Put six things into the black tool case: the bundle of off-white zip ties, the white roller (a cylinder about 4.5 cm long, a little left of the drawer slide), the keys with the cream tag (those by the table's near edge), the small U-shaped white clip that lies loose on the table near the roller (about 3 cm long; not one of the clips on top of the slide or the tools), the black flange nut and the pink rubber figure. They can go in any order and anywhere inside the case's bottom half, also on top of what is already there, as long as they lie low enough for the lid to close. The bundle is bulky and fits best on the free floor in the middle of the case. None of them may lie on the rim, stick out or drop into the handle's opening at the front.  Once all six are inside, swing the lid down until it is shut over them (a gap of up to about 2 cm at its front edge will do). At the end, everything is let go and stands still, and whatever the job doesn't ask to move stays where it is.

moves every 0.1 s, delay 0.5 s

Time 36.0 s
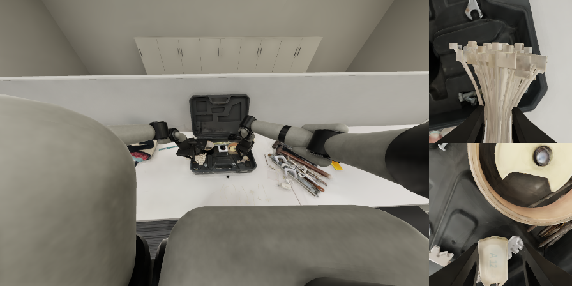C545 R543644369499600500563500578037e576556306 L474627350533594500480507402022e421534280

R499497501
R500498501
hold
hold
hold
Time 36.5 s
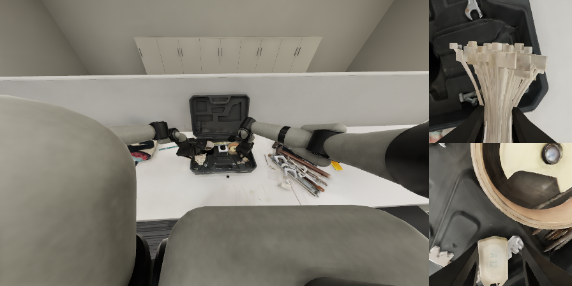C545 R543646368499600500563501578037e575556306 L474627350533594500480507402022e421534280

hold
hold
R500500500500501500514 L506500503
R500500500500501500510 L513500506
R501486498500500500509 L523500510
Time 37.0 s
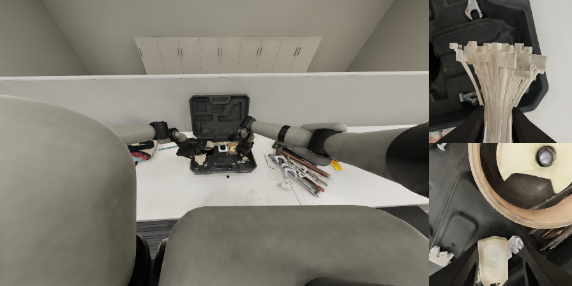C545 R543645369499600500563500578037e575556306 L474627350533594500479507402022e421534280

R503472495 L526501511
R513467491501499499500 L526501511
R525474485502498498500 L524501510
R530484480501498497500 L520500508
R532493477502498497500e531484483 L519500508
R531498474502497497500e531484481 L520501509
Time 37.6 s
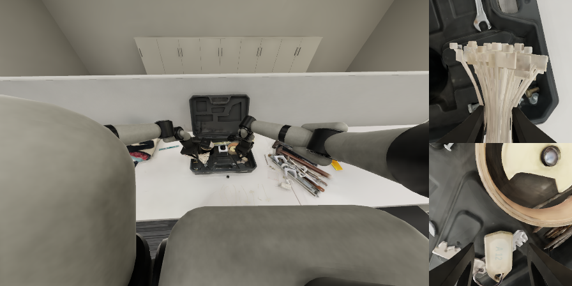C545 R542643367499600500563501578045e577555306 L480627353534594500479507402022e423536283

R530499476502496498500 L519501510
R531497478503496498500 L521500508
R530498476503496498500 L521500508
R529500475503497498500 L520500508
R530500475503497498500 L520501508
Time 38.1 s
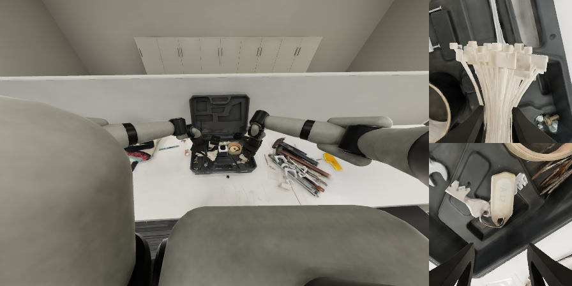C545 R551634359500600503559498581045e591547300 L490627358534594500479507403022e429541290

R529500474502496498500 L520503509
R530500474502496497500 L520503508
R530498477503496497500 L520507506
R529497478504496498500 L518511506
R529498477503496498500 L515513505
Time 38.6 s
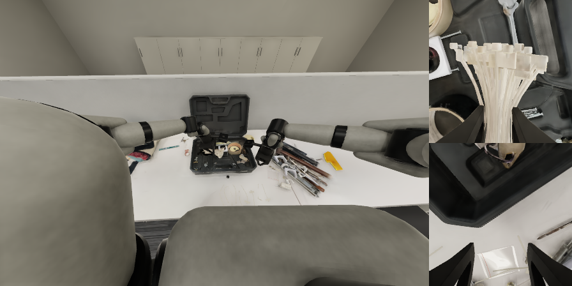C545 R564633348503600508552491585045e604541290 L500628362534594500479507403022e435544295

R529499477503496498500 L512514503
R526499480503497498500 L509514501
R522499483502498498500 L505514501
R517498487502498498500 L504511501
R510498492 L503506502
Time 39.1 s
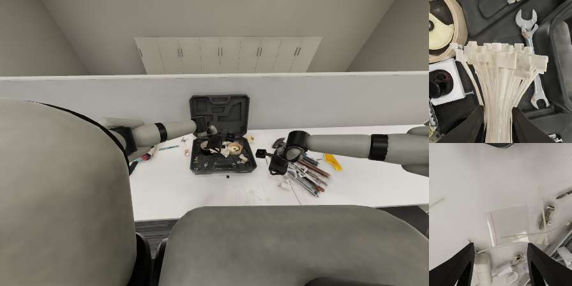C545 R577635335504599512545487588045e612533278 L509632366534594500479507403022e442549300

R508501495 L504504501
R507504497 L503504501
R507506496 L502504501
R506507495 L501504501
R508507494 L501503502
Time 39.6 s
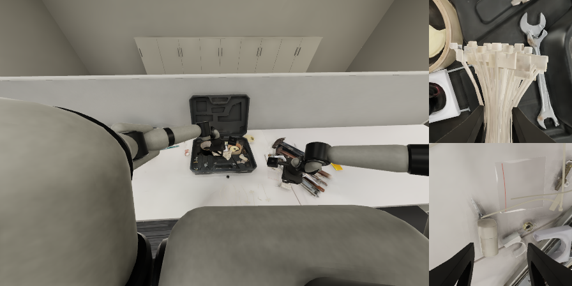C545 R587635326506599515540484590045e616528269 L512638367533594499479506402022e446553301

R507507494500499499500 L501503502
R508506495 L502503502
R506505496 L501502501
R504503497
R503501498
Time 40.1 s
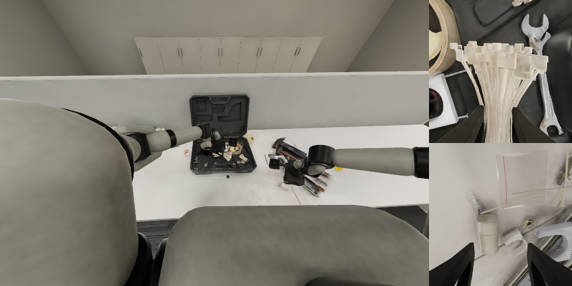C545 R589637325506598517539482590045e616527268 L512641367533594499479506402022e448555301

R502501498
R503501498
R503501498
R502501498
hold
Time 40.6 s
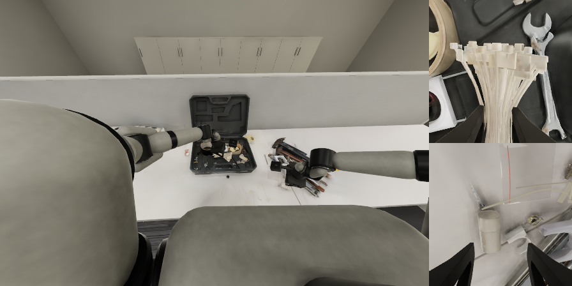C545 R591638324506598517539482590045e616528267 L513642367533594499479506402022e448556301

hold
hold
hold
L501499500500500500523
L501499500500500500523
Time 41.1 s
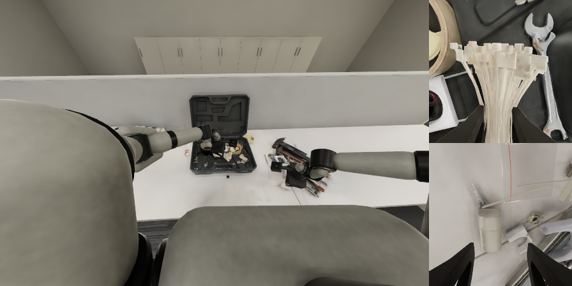C545 R591639324506598517539482590045e616528267 L513642367533594500479507402022e448556301

L500499500500500500520
hold
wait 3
L498488497500501501500
L497476494
L499474491504508503500
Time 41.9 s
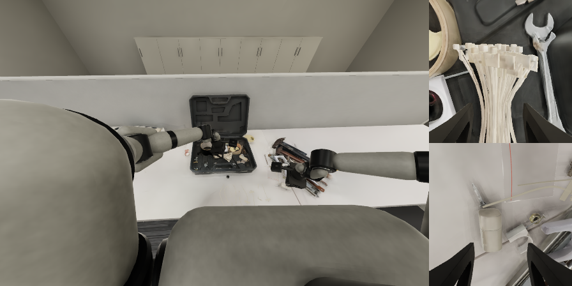C545 R591639324506598517539482590045e616528267 L513642367533594500479507402042e448555301

L497482490506514506500
L498491485507517508500
L501493483507517508500
L503493483508518508500
L503494484508518507500
L503497483507517507500
L502498484507517507500
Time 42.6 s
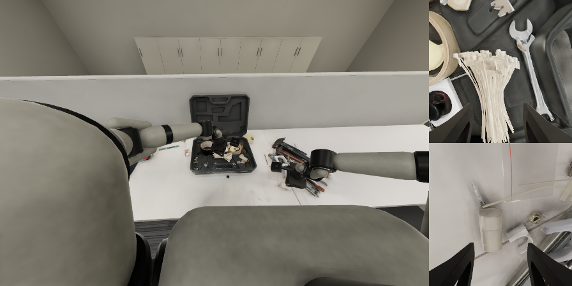C545 R591639324506598517539482590045e616528267 L513634363529596501466511406042e445549301

L504498484508518507500
L504497484508518507500
L505497483508517507500
L506497484508517507500
L506497484508517507500
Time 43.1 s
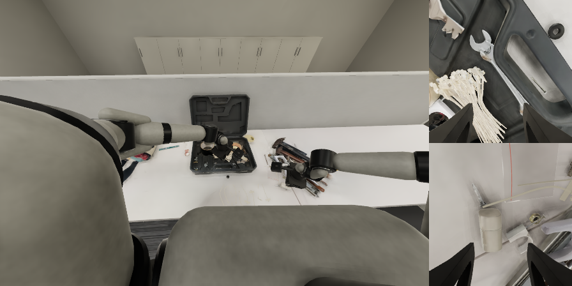C545 R591639324506598517539482590045e616528267 L515633354516598506438515423042e444543300

L507497483508518506500
L507497483507518506500e503492500
L506498483507518507500
L506500483507518508500
L506502481507518508500
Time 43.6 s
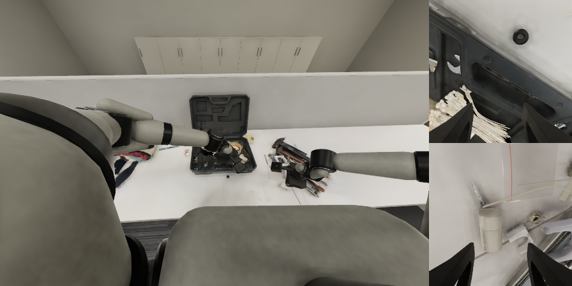C545 R591639324506598517539482590045e616528267 L516634346506599516417514446042e445537300

L507505485508517507500
L505507488507515506500
L503506492504511505500
L502505499503506503500
L502505502502503501500
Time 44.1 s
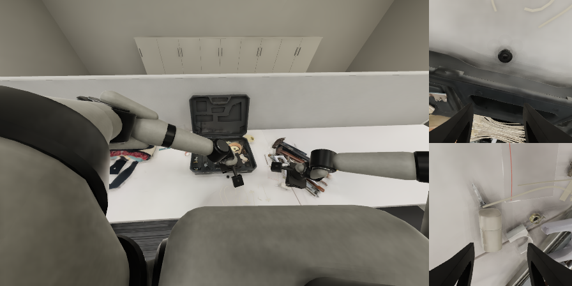C545 R591639324506598517539482590045e616528267 L519634337502596527403508476042e448534301

L499508502501501501500
L499509501501501502500
L500509500501502501500
L500508501501502501500
L499506502
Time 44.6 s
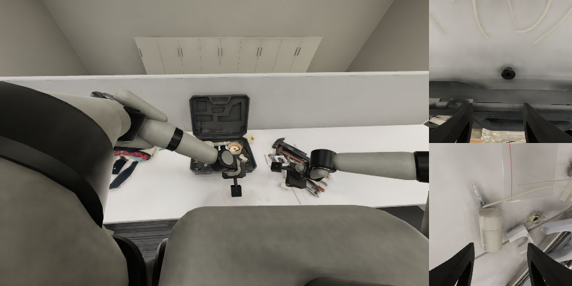C545 R591639324506598517539482590045e616528267 L521637333500594535400502496042e452533302

L499503501
hold
hold
hold
R499502499 L496503499
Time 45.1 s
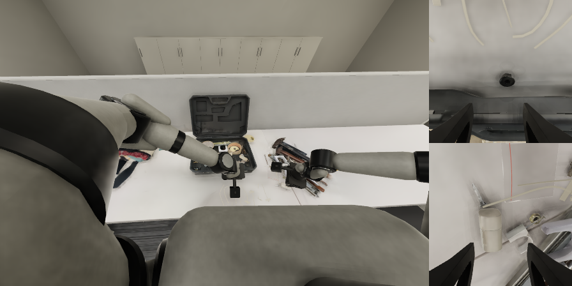C545 R591639324506598517539482590045e616528267 L521641334500593536400500498042e453535303

R498505498 L494505497
R498504498 L495504497
R497505498 L496504500
R496506499 L496506501
R496509499 L495510502
R497508499 L497510503
R497505500 L499505503
